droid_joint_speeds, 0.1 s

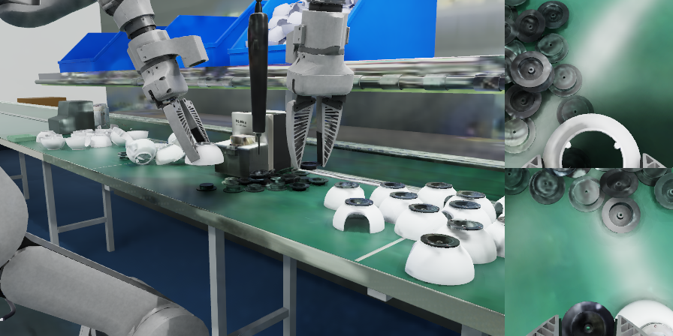R joints 27 -54 -127 -104 59 -51 37, 506 -229 85, 6 17 -98, 93 -37 0, 38. L joints 22 45 70 -121 -116 68 47, 433 -11 83, 24 -34 -91, -82 -57 0, 67. Camera -73 -722 224, 66 73 -20, 74 -67 -1

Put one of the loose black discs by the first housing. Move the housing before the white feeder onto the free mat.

[-0.01, 0.01, 0.01, -0.02, 0.02, -0.01, -0.03, 0.72, -0.13, -0.46, 0.21, 0.21, -0.30, -0.21, 0.44, 0.48]
